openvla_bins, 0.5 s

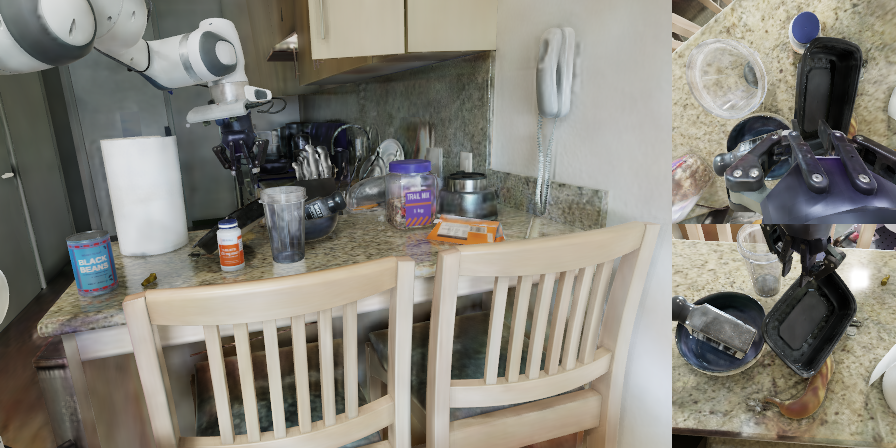R -209 -103 1028, 14 96 25, -95 6 30, 31. Camera 325, -5 -97 -26

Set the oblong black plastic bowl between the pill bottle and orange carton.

131 148 135 128 129 130 91
